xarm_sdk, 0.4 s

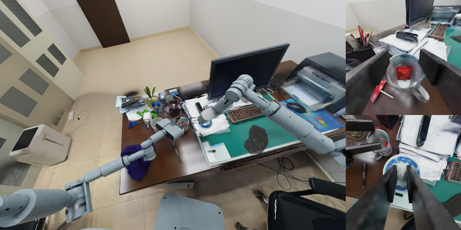R 661 -27 185, 27 22 -94, 64 -77 0, 17. L 692 119 106, 80 -47 -37, -51 -86 0, 58. Base. Head 14 54. Camera 261 12 777, 56 22 -80, 21 -97 -12
right.set_servo_cartesian([661.2, -26.7, 185.5, 179.8, -20.0, 39.7])
right.set_gripper_position(160)
left.set_servo_cartesian([691.7, 118.9, 105.7, 179.5, -68.1, -29.9])
left.set_gripper_position(558)
base.move(0.0, 0.0, 0.0)
head.move(14.2, 54.3)

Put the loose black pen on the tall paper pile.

right.set_servo_cartesian([661.3, -26.7, 185.5, 179.8, -20.0, 39.7])
right.set_gripper_position(99)
left.set_servo_cartesian([678.5, 128.2, 120.1, 179.9, -65.3, -25.9])
left.set_gripper_position(554)
head.move(14.1, 54.2)
